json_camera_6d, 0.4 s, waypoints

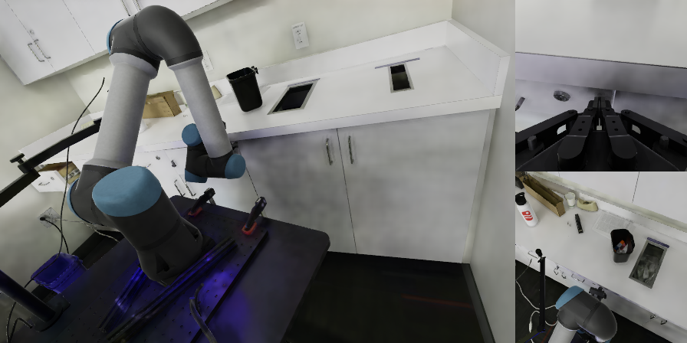R -112 -92 1087, 35 10 93, 93 -13 -34, 1. Camera 371, -30 -80 -51
{"arm": {"position": [-0.112, -0.092, 1.087], "rotation": [-0.086, -0.986, 0.142, 0.932, -0.130, -0.339], "gripper": 0.001}}

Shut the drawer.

{"arm": {"position": [-0.110, -0.098, 1.093], "rotation": [-0.089, -0.988, 0.124, 0.930, -0.127, -0.344], "gripper": 0.000}}
